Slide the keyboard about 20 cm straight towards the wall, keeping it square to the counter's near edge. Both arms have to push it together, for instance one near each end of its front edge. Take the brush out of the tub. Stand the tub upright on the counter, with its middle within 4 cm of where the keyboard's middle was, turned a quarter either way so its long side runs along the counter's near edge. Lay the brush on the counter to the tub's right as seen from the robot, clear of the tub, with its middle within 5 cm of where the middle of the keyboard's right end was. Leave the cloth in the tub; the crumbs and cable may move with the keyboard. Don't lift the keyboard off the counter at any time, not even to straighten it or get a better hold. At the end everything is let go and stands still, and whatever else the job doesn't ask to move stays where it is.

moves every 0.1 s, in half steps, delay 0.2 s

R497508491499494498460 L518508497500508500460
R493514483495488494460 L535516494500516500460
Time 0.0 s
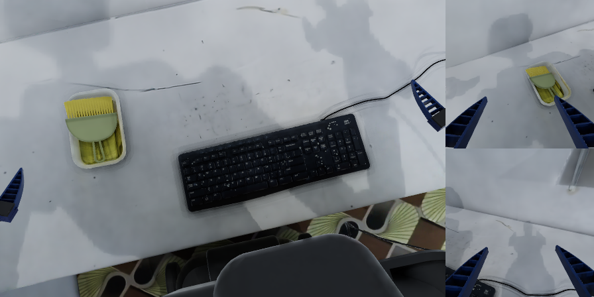C581 R603670313447528580583498555102e622673198 L399672266514558581598501483102e413667161

R492524472492482491460 L564530488501526498460e511492472
R488532463491474487460 L584538484501536496460e512486466
R485544452488468484460 L601552476499542496460
R481548446484464483460e538446499 L609554478501546496460
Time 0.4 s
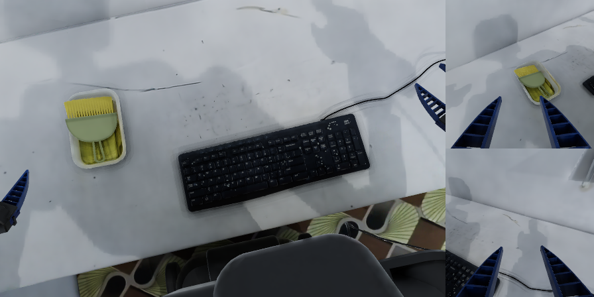C581 R600673308440533573576496565049e624671199 L409675265526556578595501468050e415667159

R478552441484460483474e544436501 L615554478501548496474e505498489
R480560435483458480492 L616550481503548497491e496486493
R479558437483458480500 L616556474499548496500
R479552439483460480500e532444520 L616554474499548496500
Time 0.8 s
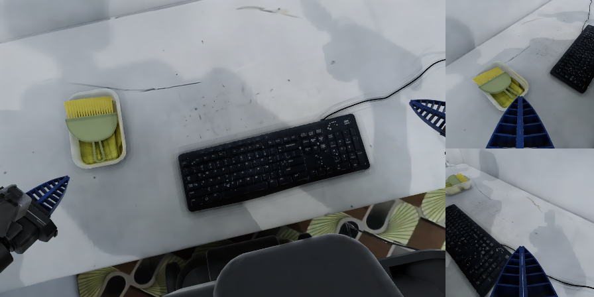C581 R596683297428547551555494583000e630662200 L431686261551555566579501438000e417668157

R478550441485462481500e531438516 L615550478501538496500
R482556436485464481500 L615550480501526498500e505502497
R476558432490478491500 L616550481501512498500e516504480
R471562429497494497500e492486443 L614554474
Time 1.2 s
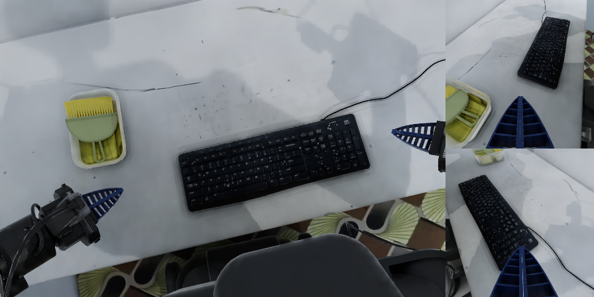C581 R591693284425562524529498596000e635653202 L454697256569553549558500418000e418670159

R470566424e486482427 L616554470
R472570421 L614554469
R472572433 L605556465
R472572446e482502461 L595558462
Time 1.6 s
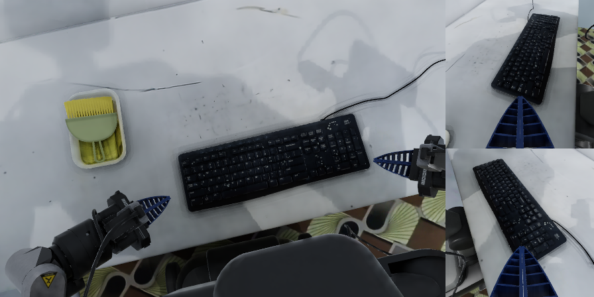C581 R586706271426564518523499597000e634650194 L477708252570554547555501416000e424673154

R477566460e490500478 L582558458
R481564465 L576556456
R485548479 L555548464
R489536488 L540536472
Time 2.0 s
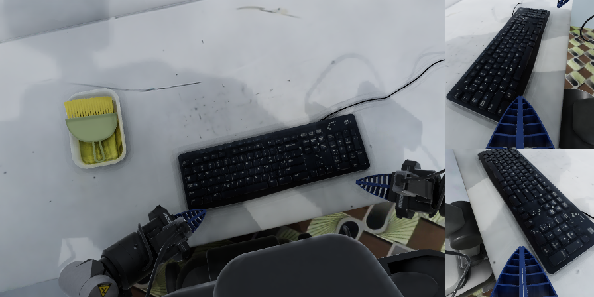C581 R581720261426564518523499597000e630652187 L494720245571553546554501416000e436677148

R495518496 L517518486
R498506499 L506506493
hold
hold
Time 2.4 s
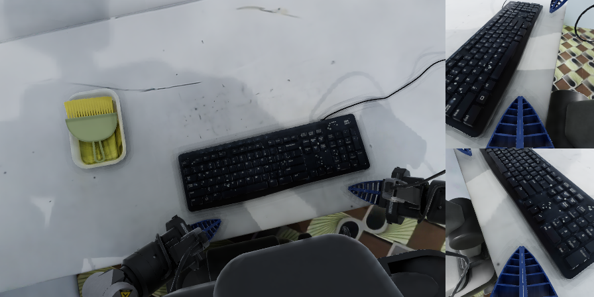C581 R579726259425564517523500597000e629654186 L501726240571553546554500416000e443677144

R499504502 L500504500
R500508500 L500508500
R500510500 L502510499
R500510500 L502508501
R499510502 L502508501
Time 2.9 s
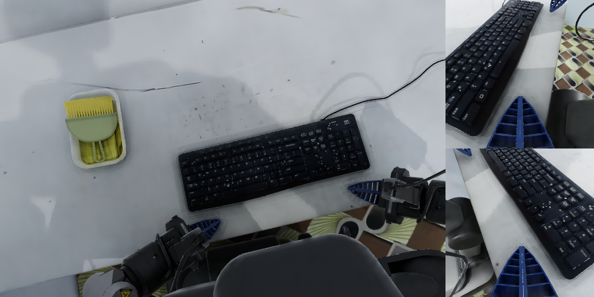C581 R579727259425564518523500597000e628655186 L501727240571553546555500416000e443677144

R500510500 L502510501
R500510500 L501510502
R500510500 L501508502
R500510500 L499510502
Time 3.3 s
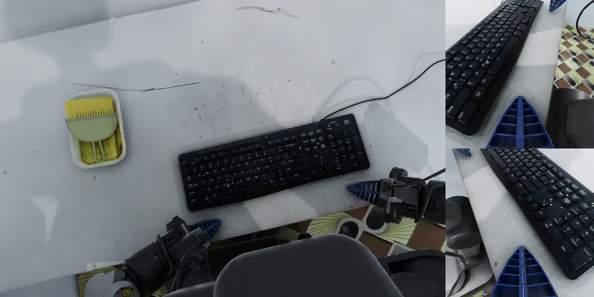C581 R579729259425564518523500597000e628656186 L501729240571553546555500416000e443677144

R500500500 L500500500
R500500500 L500500500
hold
hold
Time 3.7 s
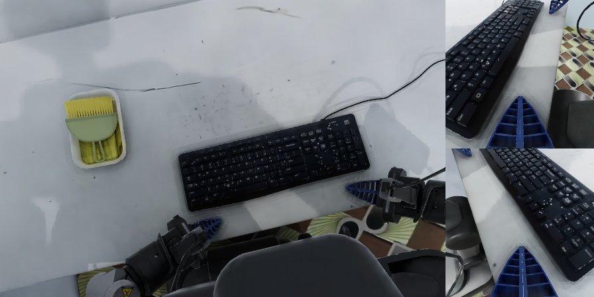C581 R579729259425564518523500597000e628657187 L501729240571553546555500416000e443677144

hold
R498496514 L495494515499492502500
R495490530499504498500 L491488531499484504500
R491490545499506496500 L489490545498482506500
R488494548 L488496548496484507500
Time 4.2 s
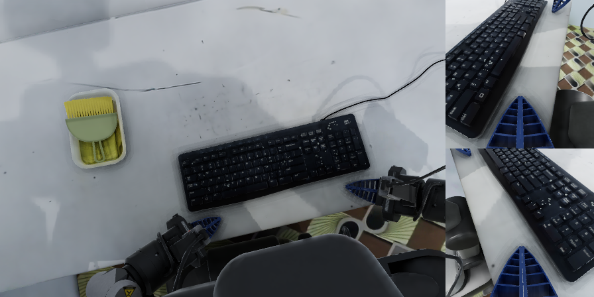C581 R579729261426565518524500597000e628657188 L501729242569554549558500418000e445679145

R483496557499502496500 L487494563496490507500
R484500566500504494500 L485494571493494508500
R481496571500504492500 L483494578494496513500
R483496572500504494500 L483494576494496513500
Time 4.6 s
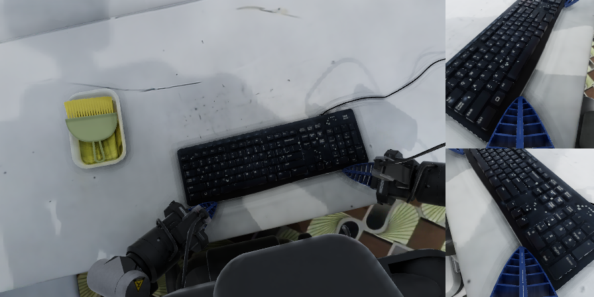C581 R577728271429567520528501596000e631658196 L498729252561560551565498424000e450685151

R481496571500502494500 L485492577493496510500
R483498572500504494500 L483494576493496510500e461526603
R483496572500504492500 L483494578495496511500e449514606
R483496570500504494500 L484496575494498513500
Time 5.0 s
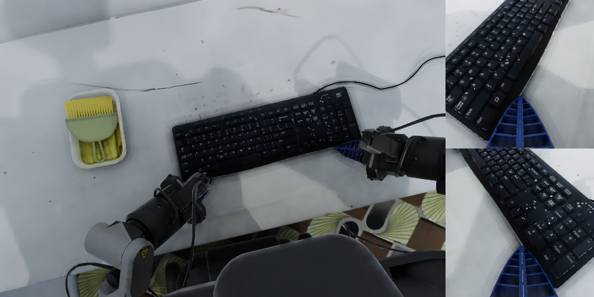C581 R573728285433571521531501595000e633660208 L495728266554568549568498427000e448695169

R481496571500502494500 L484496573492496512500
R483498572500504494500 L486494575492496512500e466490607
R483496572500504494500 L486494575492496512500e458480606
R481496571498504493500 L484496575492498512500
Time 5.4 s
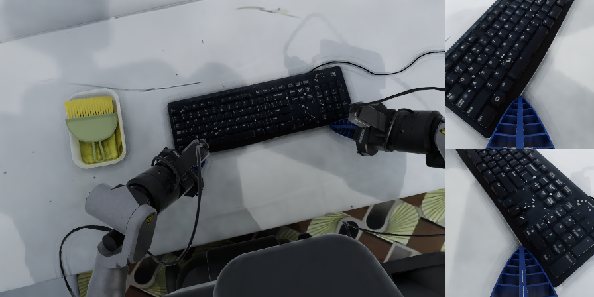C581 R570728298438575522535501594000e632661222 L491729280547576545571498430000e442696190

R483496564500502494500 L487496563493498510500
R486494554502502494500 L490496555493496508500e476470572
R491496529 L495496532e473474542
R495498511 L496496513
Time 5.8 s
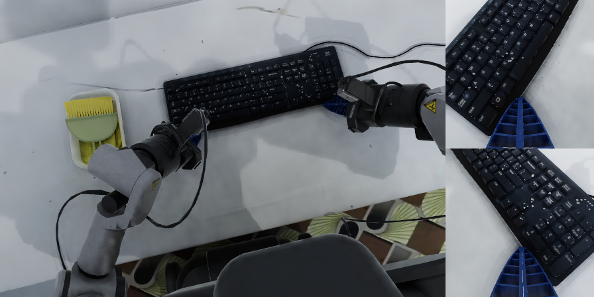C581 R567728311442578523537500593000e630662234 L488728293540582541573499432000e438693207

hold
hold
hold
R502492486499492498540 L503490484501506502534
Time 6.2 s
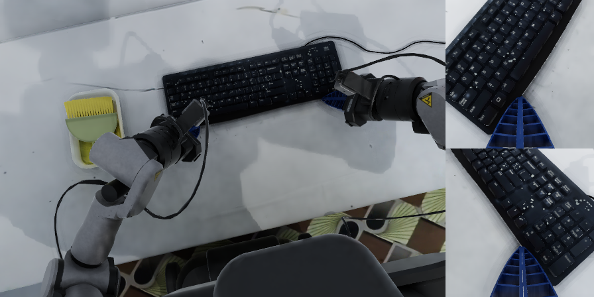C581 R567728314443579524537499593000e629662236 L488728296538583541573500432000e434690212

R507484469498486493540 L503480470500510506534
R511450462498474485540 L493446467497516511525e451458531
R515424458499464481540 L485414475497522516506e411406567
R533406460502454478540 L452398479501528523500
R550408450499450475540 L428406470498532527500
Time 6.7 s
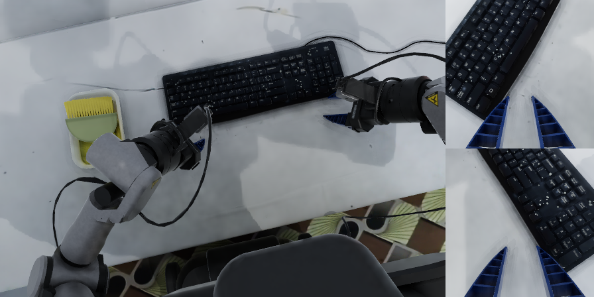C581 R568722307446583514524499597051e631656237 L487721290537586536567502426033e428684215

R561418451499454475527e526384512 L400444464498532527500e412380494
R564428454501460477513e521378500 L382478462499532525500
R558452461500470479500 L373502456495528524500
R540466470500478485500 L375506458496524522500
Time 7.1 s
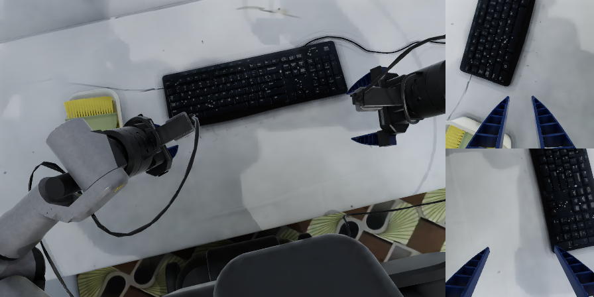C581 R578704297458591498490498600100e636638241 L472706284529592527547511412034e409660220

R517482484500490494500e501448496 L385506459496522520500e456420437
R506494493e498448499 L395506460495520517500e463414441
R506502493 L416506468495514515500
R504502495 L440506476497510511500
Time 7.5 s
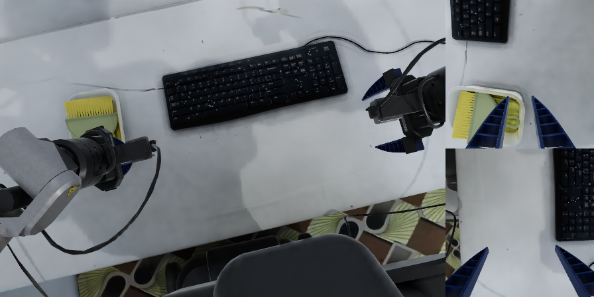C581 R584698293466594494478499598101e637626240 L448706275520596520527515405034e400647208

Re496476505 L472502488499506504500
Re496476505 L491502495e497480495
R505502497 Le498484499
hold
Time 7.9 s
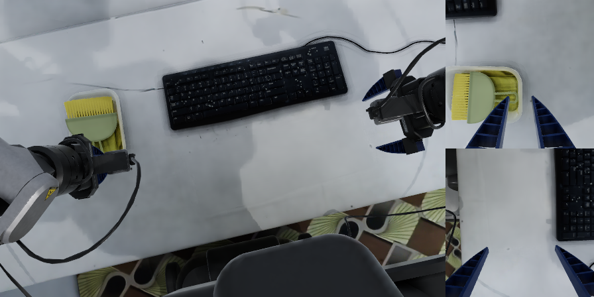C581 R584698292466594493478499598101e637621240 L438707272515597518520515403034e397639202

hold
hold
hold
hold
